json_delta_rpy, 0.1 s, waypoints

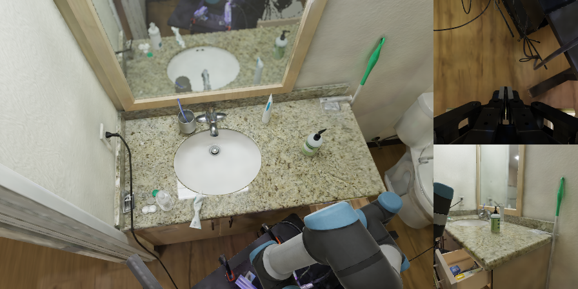R 441 -51 -20, -14 -23 -96, -85 53 0, 1. Camera -154 208 1213, 29 35 -89, 77 -64 0

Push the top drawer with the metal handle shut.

{"arm": {"position": {"x": 2.2, "y": 3.4, "z": -12.3}, "rotation": {"roll": 0.0, "pitch": 0.3, "yaw": 0.0}}}
